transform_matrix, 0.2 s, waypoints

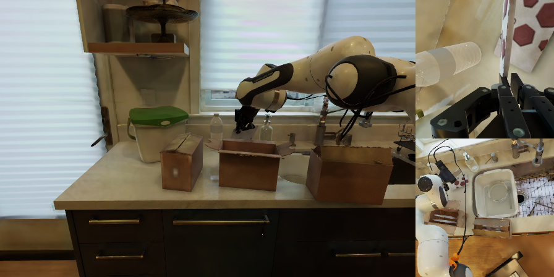R 836 -234 144, 53 -1 -85, -85 1 -53, 11. Camera 53 462 434, 79 -53 -30, -55 -83 0
matrix: -0.009 -0.846 0.534 0.836 -1.000 0.006 -0.007 -0.234 0.003 -0.534 -0.846 0.144; gripper: 0.011

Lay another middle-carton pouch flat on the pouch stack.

matrix: -0.011 -0.848 0.531 0.833 -1.000 0.007 -0.009 -0.235 0.004 -0.531 -0.848 0.136; gripper: 0.000
